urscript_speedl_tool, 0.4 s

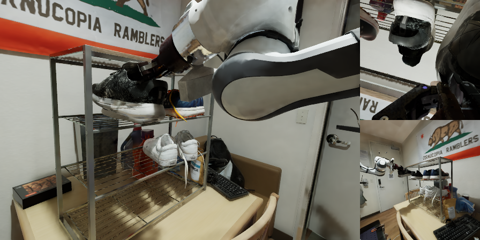R -88 -23 487, -60 38 71, -67 25 -70, 10. Camera 541, 1 16 99, 100 -6 0

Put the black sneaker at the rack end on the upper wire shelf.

speedl(in_tool([-0.041, 0.013, 0.120, -0.01, 0.03, 0.02]), a=5)
rq_move(255)
